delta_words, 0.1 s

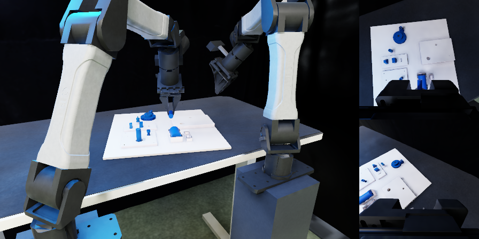R 154 219 911, -56 75 36, 55 0 84, 26. L -30 241 723, -1 91 42, 100 -1 4, 11. Camera 344, 0 35 94, 100 1 0

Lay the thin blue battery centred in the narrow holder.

R right 1 down 1 away 2 tipaway 0 open 1 L right 31 near 2 tipnear 1 ccw 5 close 11
